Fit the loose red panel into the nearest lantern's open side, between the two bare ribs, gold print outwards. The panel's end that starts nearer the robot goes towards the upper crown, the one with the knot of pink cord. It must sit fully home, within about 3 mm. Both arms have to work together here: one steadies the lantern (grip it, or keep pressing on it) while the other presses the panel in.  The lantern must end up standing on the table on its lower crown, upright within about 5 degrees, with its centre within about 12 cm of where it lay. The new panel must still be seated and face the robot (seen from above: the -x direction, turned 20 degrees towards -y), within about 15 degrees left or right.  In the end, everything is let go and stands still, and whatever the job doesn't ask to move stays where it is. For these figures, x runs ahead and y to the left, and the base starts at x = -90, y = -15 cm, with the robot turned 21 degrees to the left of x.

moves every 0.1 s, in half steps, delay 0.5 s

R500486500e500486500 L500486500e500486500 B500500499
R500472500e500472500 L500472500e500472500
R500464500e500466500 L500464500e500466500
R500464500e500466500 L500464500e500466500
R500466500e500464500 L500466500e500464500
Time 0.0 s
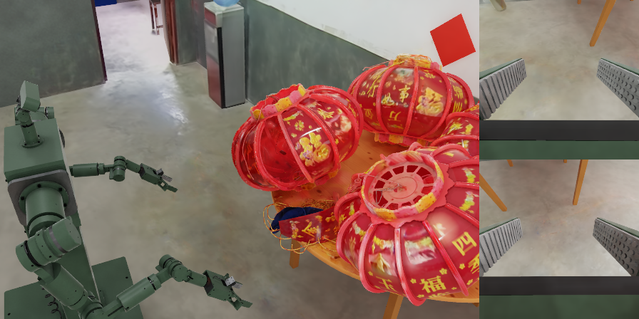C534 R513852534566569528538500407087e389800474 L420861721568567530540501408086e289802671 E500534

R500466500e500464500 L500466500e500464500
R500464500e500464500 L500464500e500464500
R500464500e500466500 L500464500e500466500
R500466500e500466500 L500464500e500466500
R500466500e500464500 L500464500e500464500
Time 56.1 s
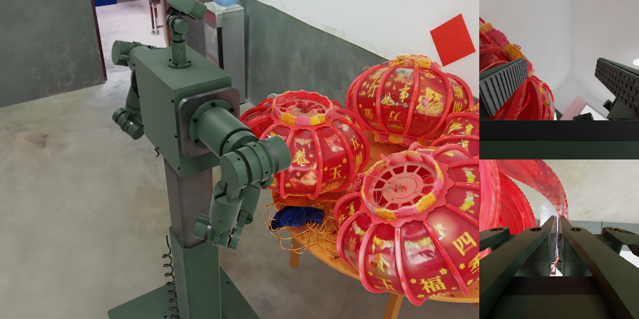C534 R497767627464546581411508456002e498724486 L481719682579447469439436454083e384722658 E500534

L497502498497500501500
L497502498
R502500501501500498499 L497502498
L496502500498498499500
R502500501 L496502500
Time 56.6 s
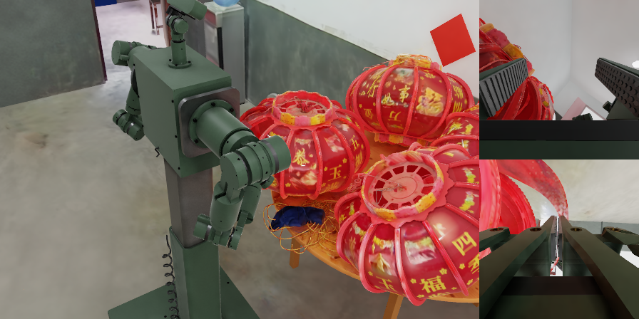C534 R497767627464546581410508456002e499724486 L480720682579446471439435455083e384723656 E500534

L497502498
L497502498
R502500501 L497502498498498499500
L497502498
hold
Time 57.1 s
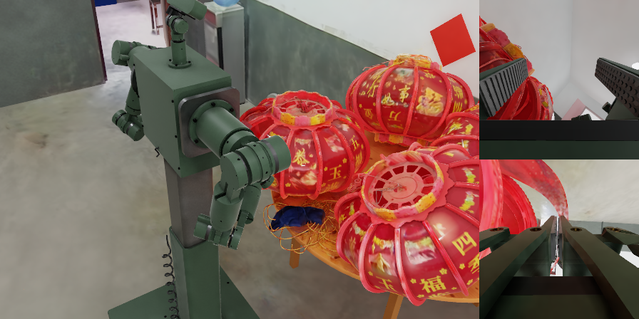C534 R497767627465546581411509456002e499724486 L479721681579445472439435455083e384723655 E500534

hold
hold
hold
hold
Re500506500 L500506500e500506500
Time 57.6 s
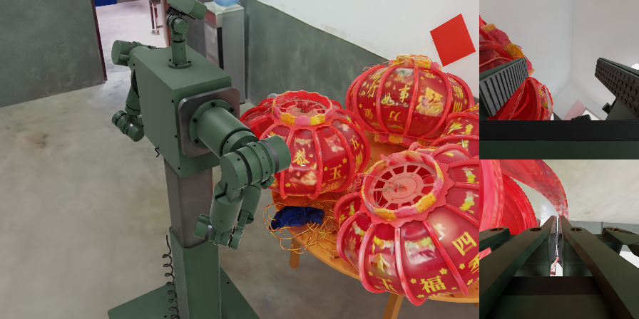C534 R497767627465546581411509456002e499724487 L478721681579445473439435455083e384723655 E500534

Re497510501 L500512500e500512500
Re496516502 L502512501e497516498
Re497518501 L500518500e498518499
Re497518501 L500514500e497518498
Re497516501 L498516499e498518499
R500496500e496516502 L500514500e497518498
Re496516502 L500518500e498518499
R500494500e496518502 L502514501e497518498
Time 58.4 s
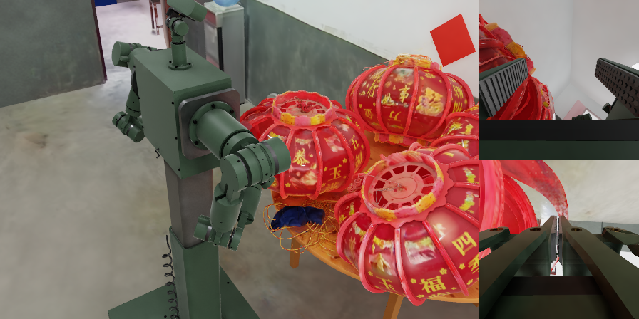C534 R498767628465546582411509456002e499726487 L478724681579445473439435455083e384725655 E500534

Re496516502 L500518500e498518499
R503494499e495518504 L500514500e497518498
Re496516502 L500516500e498518499
R500494500e496518502 L502514501e497518498
Re496516502 L500518500e498518499
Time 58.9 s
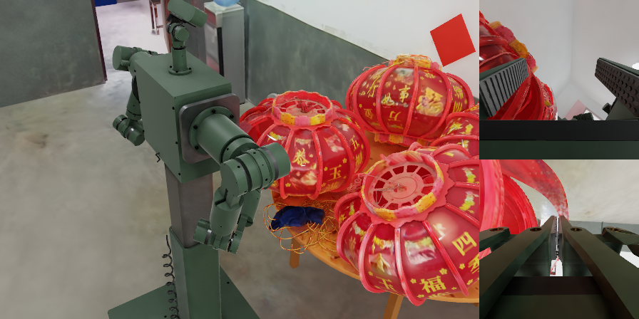C534 R497768628465546582411509456002e498730487 L478728681579445473439435455083e384729655 E500534

R501494498e495518504 L500514500e497518498
R500496500e496516502 L499518497e497518498
R500494500e498518503 L502514501e497518498
R500496500e498516503 L500516500e498518499
R500494500e495516504 L500514500e498518496
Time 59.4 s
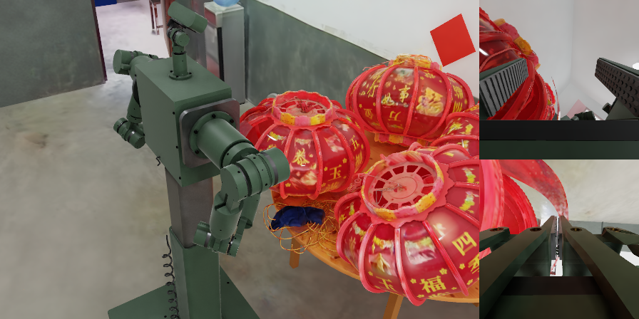C534 R497768628465546581411509456002e498733487 L478731681579445473439435455083e384732655 E500534

R500496500e498516503 L500518500e498518499
R500494500e497518505 L502514501e497518498
R500496500e497516505 L498518499e498518499
R500492500e497516505 L500514500e497518498
Re498516503 L500516500e498518499
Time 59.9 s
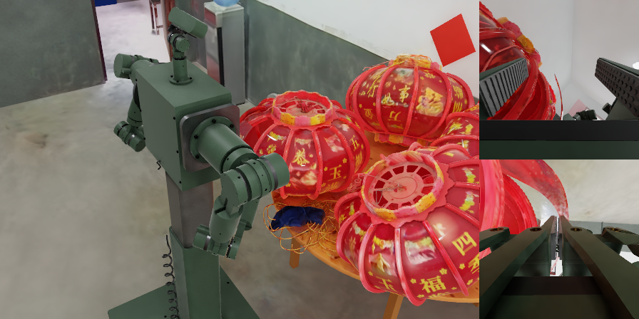C534 R498768628465546582411509456002e497737488 L478736681579445473439435455083e384736655 E500534

R501494498e497516505 L502514501e497518498
Re498516503 L500518500e498518499
R500494500e499518506 L500514500e497518498
R500496500e499516506 L501516498e497518498
R500494500e498516508 L502514501e497518498
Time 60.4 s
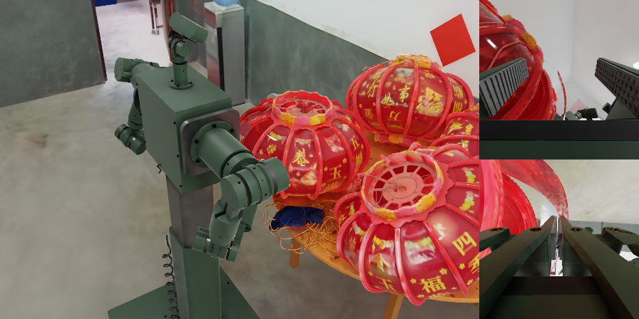C534 R498768628465546581411509456002e497740489 L478739681579445473439435455083e384740655 E500534

R500496500e499516506 L498518499e498518499
R501492498e499516506 L500514500e497518498
R500496500e499516506 L500518500e498518499
R500494500e498516508 L502514501e497518498
R500496500e499516506 L500516500e498518499
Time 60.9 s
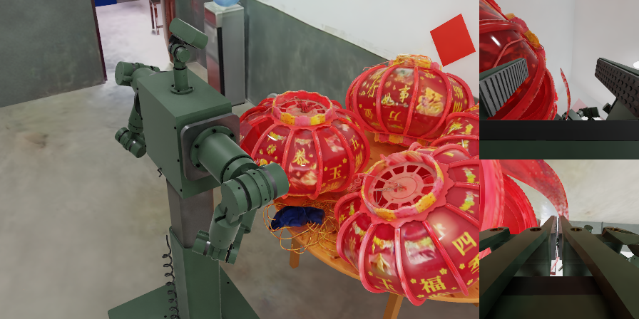C534 R498768628465546581411509456002e496744490 L478743681579445473439435455083e384744655 E500534

R500494500e498516508 L500514500e498518496
R500496500e500516507 L498518499e498518499
R500494500e499516509 L502514501e497518498
Re499514506 L500518500e498518499
R500492500e499516509 L500514500e497518498
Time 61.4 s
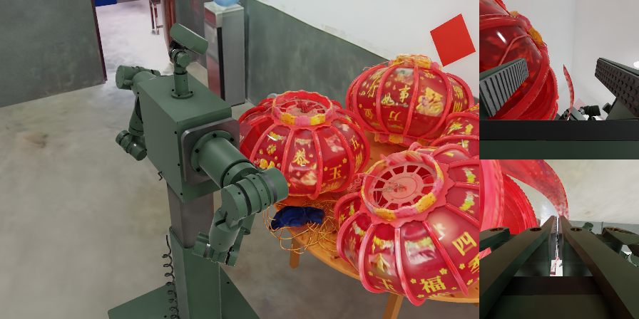C534 R498768627465546581411509456002e496747491 L478746681579445473439435455083e384747655 E500534

R500496500e500516507 L500516500e498518499
R500494500e499516509 L502514501e497518498
R500496500e499514509 L500518500e498518499
R501494498e499516509 L500514500e497518498
R500496500e500514507 L499518497e498516499
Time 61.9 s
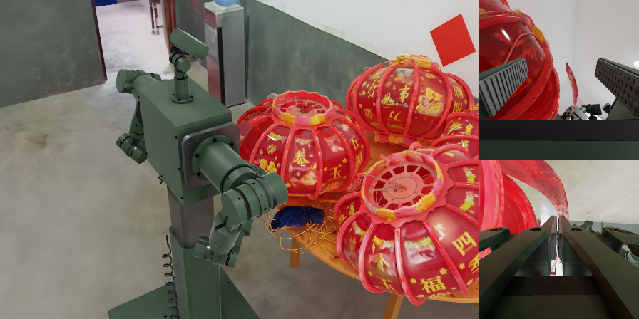C534 R498768628465546582411509456002e496751492 L478751681579445473439435455083e384752655 E500534

R500494500e499514509 L502514501e497518498
R500496500e499516509 L500516500e498518499
R500494500e498516511 L500514500e495520497
Re501516510 L500518500e498518499
R500494500e501516510 L502514501e497518498
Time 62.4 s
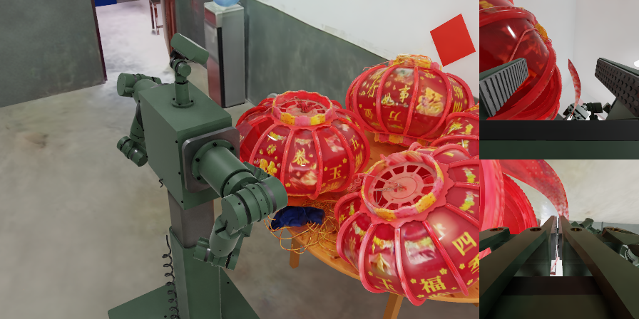C534 R498768628465546582411509456002e496754494 L478754681579445473439435455083e384755655 E500534

R500496500e499514509 L500518500e498518499
R501494498e498514511 L500514500e497518498
R500496500e502514508 L498516499e499518497
R500492500e501514510 L502514501e497518498
R500496500e501514510 L500518500e498518499
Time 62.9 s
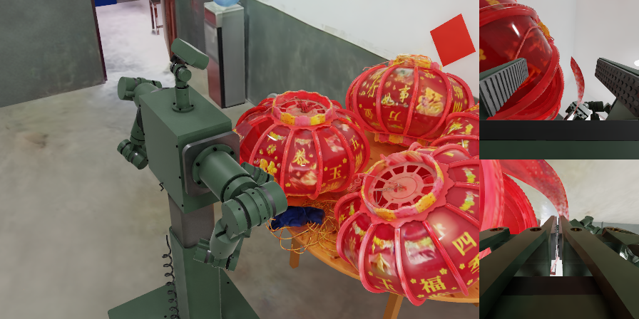C534 R498768628465546582411509456002e496757495 L478758681579445473439435455083e384759655 E500534

R500494500e500516512 L500514500e495518497
R500496500e501514510 L500516500e498518499
R500494500e500514512 L502514501e497518498
R500496500e501514510 L500518500e498518499
R501494498e502514513 L500514500e495518497
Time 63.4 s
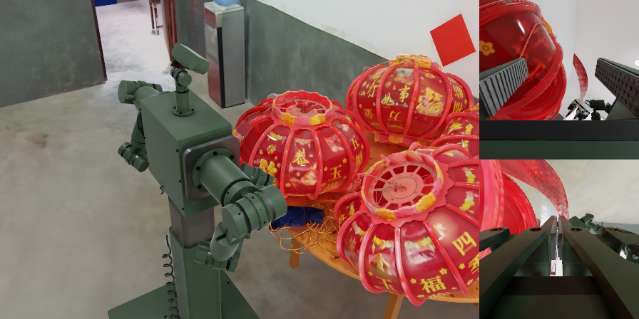C534 R498768628465546581411509456002e496760496 L478761681579445473439435455083e384762655 E500534

R500496500e501514510 L498518499e498518499
R498494499e502514513 L500514500e498518496
R500496500e503514511 L500516500e498518499
R500494500e501514514 L502514501e497518498
R500496500e500514512 L501518498e498518499
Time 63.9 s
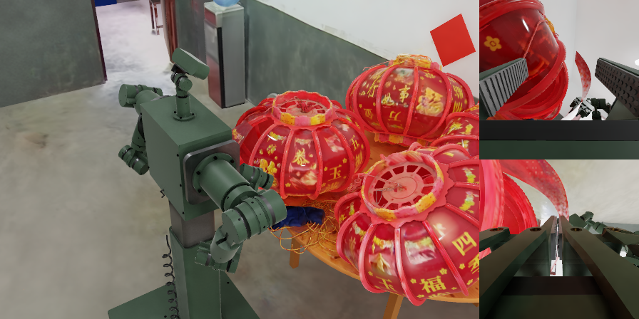C534 R498768628465546581411509456002e496763498 L478766681579445473439435455083e384767655 E500534

R500494500e502514513 L502514501e497518498
R500496500e503512511 L500518500e498518499
R501494498e501512514 L500514500e497518498
R500494500e502512513 L498516499e497518498
R500494500e502512515 L502514501e497518498
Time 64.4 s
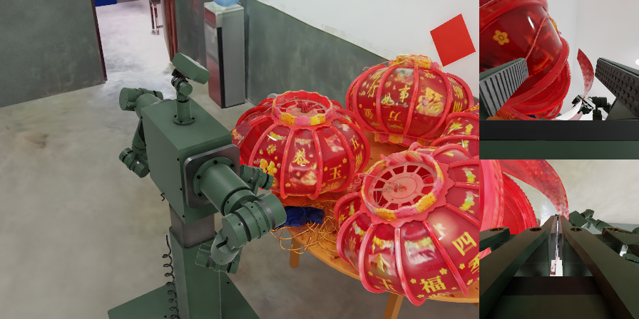C534 R498768628465546582411509456002e497767500 L478769681579445473439435455083e384770655 E500534

Re502512513 L500518500e498518499
R500494500e502512515 L500514500e497518498
R500494500e503512511 L500518500e498516499
R498494499e502512515 L502514501e497518498
R500496500e501516517 L500514500e492522493
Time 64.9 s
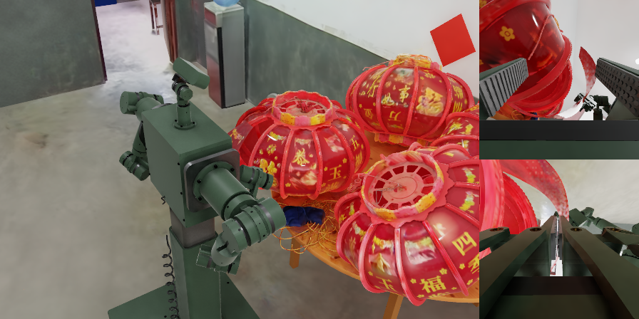C534 R498768628465546582411509456002e497769502 L478773681579445473439435455083e384774655 E500534

Re502514513 L499518497e498518496
R500494500e503510514 L502514501e497516498
R500494500e503514518 L500514500e493522496
Re502514513 L498518499e497520498
R498494499e502512515 L502514501e497518498
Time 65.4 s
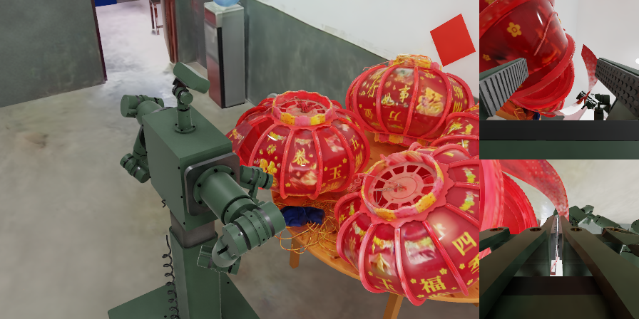C534 R498768628465546582411509456002e497772504 L478777681579445473439435455083e384777655 E500534

R500494500e503512514 L500518500e498518499
R501494498e501510517 L500514500e497518498
R500496500e502510513 L500518500e498518499
R500494500e504510516 L502514501e497518498
R500494500e503510514 L500516500e498518499
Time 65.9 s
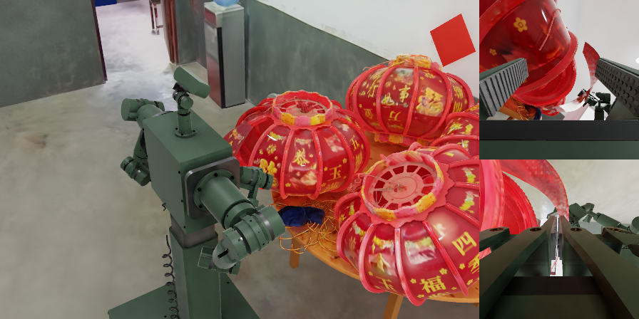C534 R497768628465546582411509456002e498775507 L478780681579445473439435455083e384781655 E500534

R498494499e501510517 L500514500e497518498
R500496500e503510514 L499518497e498518499
R501494498e504510516 L500514500e497518498
R500494500e502510515 L500518500e498518499
R500494500e501508517 L502514501e497518498
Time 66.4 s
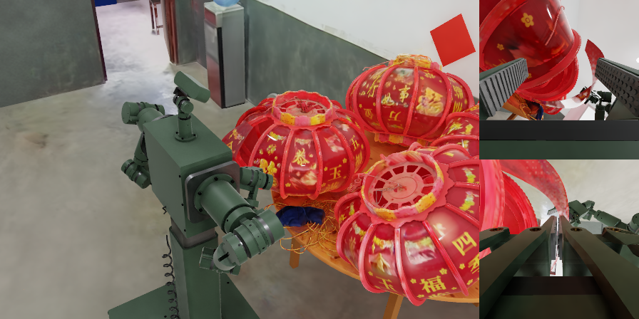C534 R498768628465546581411509456002e498777509 L478784681579445473439435455083e384785655 E500534

Re503510514 L500516500e498518499
R500494500e503506514 L500510500e497514498
R500496500e501504510 L500510500e498510499
R498494499e501500510 L500506500e498506499
R500494500e501502510 L500504500e497508498
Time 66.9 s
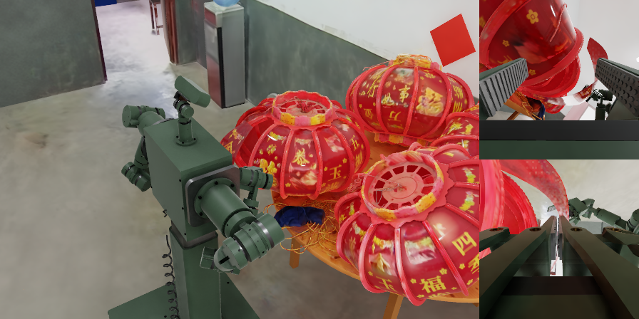C534 R498768628465546582411509456002e499780511 L478788681579445473439435455083e384789655 E500534

R500496500e503504511 L500506500e498510496
Re501506510 L500506500e495512497
Re500508512 L502504501e493512496
Re501506505 L501508498e498510499
Re501502505 L500506500e498506499
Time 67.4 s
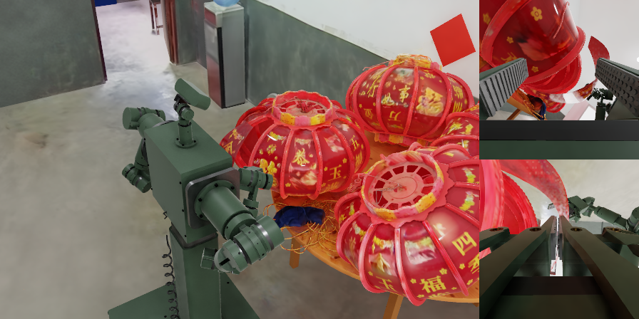C534 R498767628465546582410509456002e499781513 L478790681579445473439435455083e384791655 E500534

Re502504508 L500506500e498508499
Re501504510 L500506500e497510498
Re501506510 L500506500e495512497
Re501508510 L500506500e493512496
Re501506505 L500508500e497510498
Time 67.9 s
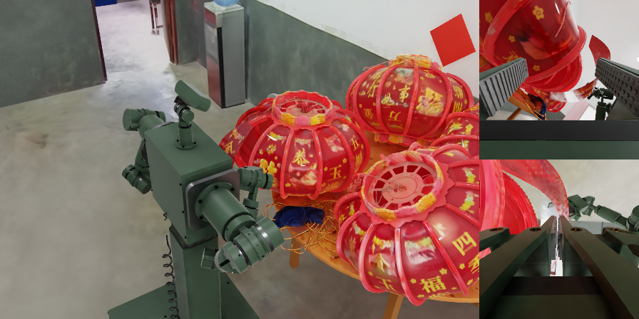C534 R498767628465546582410509456002e499782514 L478791681579445473439435455083e384792655 E500534

Re501502505 L502504501e498506499
Re502502508 L500506500e497508498
Re501504510 L500506500e497510498
Re501506510 L500504500e495512497
Re501506510 L500506500e493512496
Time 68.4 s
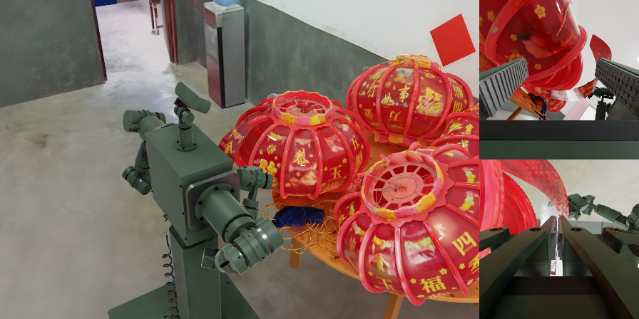C534 R498767628465546582410509456002e500782515 L478792681579445473439435455083e384793655 E500534

Re501506505 L501510498e498510499
Re501502505 Le498504499
Re501500505 Le497504498
Re501500505 Le498504496
Re500502504 Le497504498
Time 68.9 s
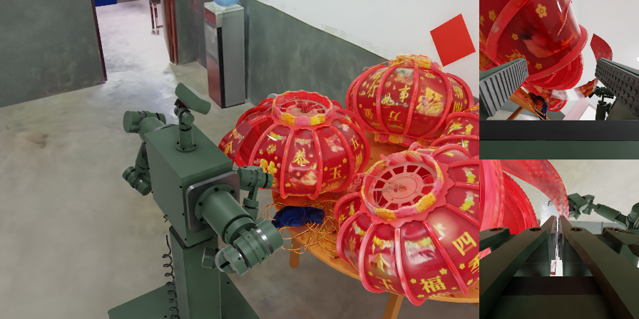C534 R498767628465546582411509456002e500783515 L478794681579445473439435455083e384794655 E500534

Re500502504 Le497504498
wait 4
R500514500e502516501 L500514500e498514499
R500516500e502518501 L500516500e498516499
R500512500e500510500 L500512500e500510500
R500506500e500506500 L500506500e498506499
R500506500e501508503 L500506500e497508498
R500508500e500508504 L500506500e495510497
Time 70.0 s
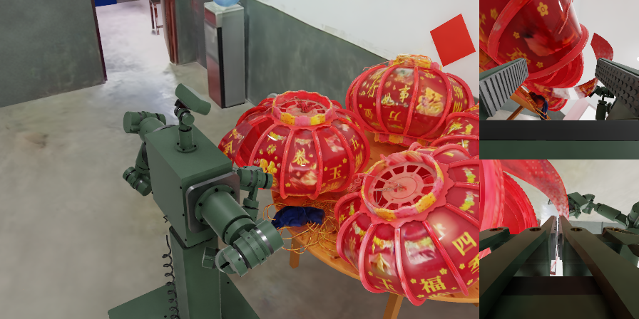C534 R498768628465546582410509456002e500784515 L478795681579445473439435455083e384795655 E500534

R500508500e500510504 L500504500e494512494
R500506500e500508500 L498508499e499508497
R500506500e500506500 L500506500e498506499
R500506500e499506502 L500506500e497508498
R498506499e499508502 L500506500e497508498
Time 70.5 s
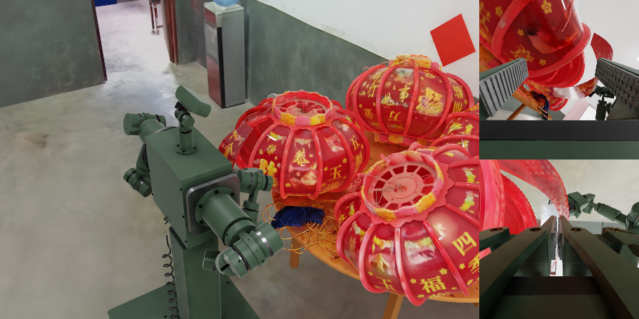C534 R498770628465546581410509456002e500785515 L479796681579445473439435455083e385797655 E500534

R498506499e500508504 L500504500e495510497
R500506500e500510504 L500504500e493512496
R500508500e501508503 L498508499e497510498
R500504500e500504500 L500504500e498506499
Re501504503 Le497504498
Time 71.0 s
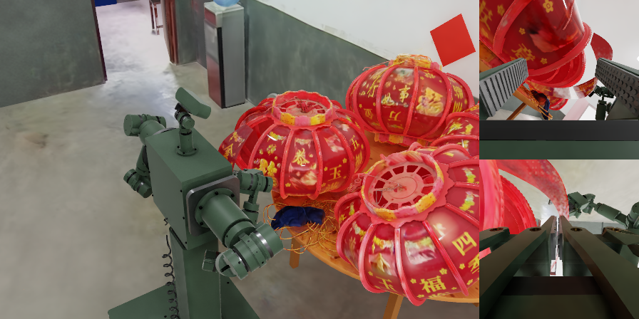C534 R498771628465546582410509456002e500787515 L478798681579445473439435455083e385798655 E500534

Re501504503 Le497504498
Re499504502 Le497504498
Re498504503 Le497504498
hold
hold
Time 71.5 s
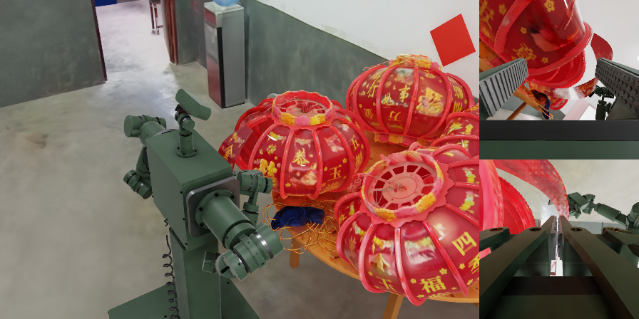C534 R498772628465546582410509456002e502788515 L478799681579445473439435455083e385799655 E500534

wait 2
R507500504502500497499
R514498508
R515498509502500497499e553512497
R514498508503500495499e568516492
R512502503
R510500503
R510500506501500498499e551506493
R509498505e563508489
R512502503500500496499
